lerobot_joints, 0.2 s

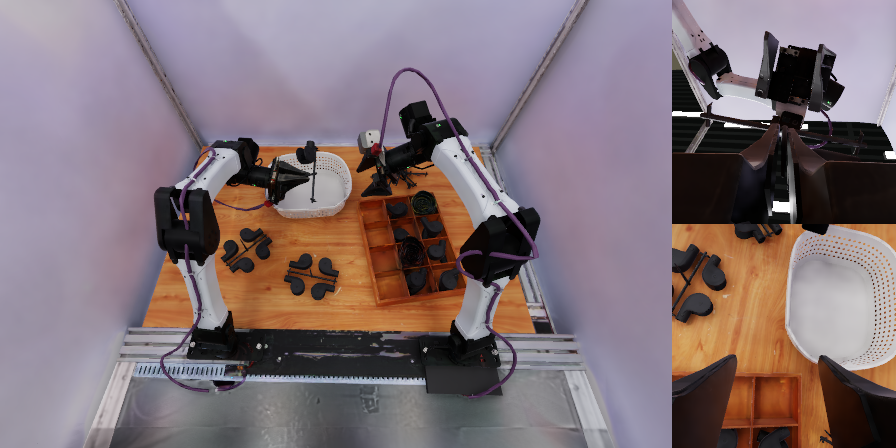R joints 19 112 113 -66 -57 -75, 374 -48 253, -6 87 -50, 96 18 20, 67. L joints -4 119 99 -70 79 -84, 379 102 258, -8 -98 -18, 99 -10 9, 4. Camera -110 -2 853, 51 3 -86, 2 -100 -2
{"right_j1.pos": 18.8, "right_j2.pos": 112.0, "right_j3.pos": 112.9, "right_j4.pos": -66.0, "right_j5.pos": -57.2, "right_j6.pos": -75.0, "right_grip.pos": 75, "left_j1.pos": -4.3, "left_j2.pos": 118.9, "left_j3.pos": 98.5, "left_j4.pos": -70.2, "left_j5.pos": 79.4, "left_j6.pos": -83.7, "left_grip.pos": 4}

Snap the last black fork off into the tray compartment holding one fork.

{"right_j1.pos": 22.6, "right_j2.pos": 107.9, "right_j3.pos": 113.2, "right_j4.pos": -48.0, "right_j5.pos": -62.7, "right_j6.pos": -55.6, "right_grip.pos": 75, "left_j1.pos": -4.3, "left_j2.pos": 118.9, "left_j3.pos": 98.5, "left_j4.pos": -70.2, "left_j5.pos": 79.4, "left_j6.pos": -83.7, "left_grip.pos": 0}
